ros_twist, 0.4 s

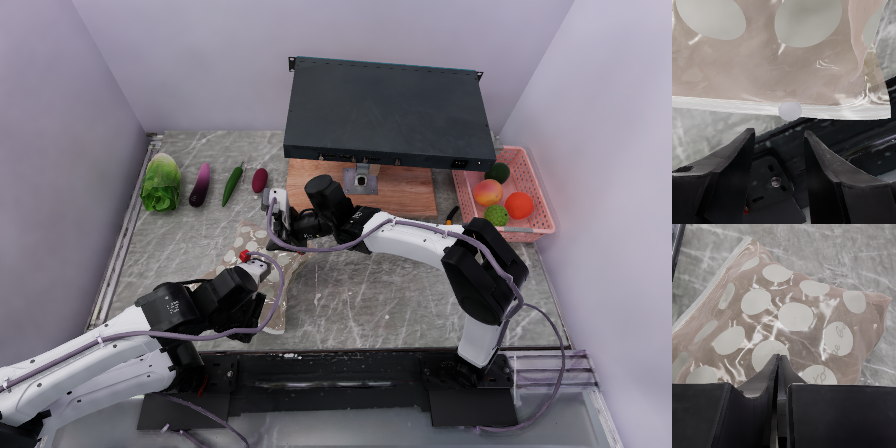R 249 133 146, -5 93 -37, 100 3 -5, 0. L 91 178 83, 33 -27 -90, -42 -90 12, 38. Camera -122 8 855, 52 -3 -86, -2 -100 2

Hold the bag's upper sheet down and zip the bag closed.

right_twist: {linear: {x: 0.000, y: 0.000, z: 0.002}, angular: {x: 0.00, y: 0.00, z: 0.00}}
right_gripper: {position: 0.000}
left_twist: {linear: {x: 0.000, y: 0.000, z: -0.001}, angular: {x: 0.00, y: 0.00, z: 0.00}}
left_gripper: {position: 0.037}
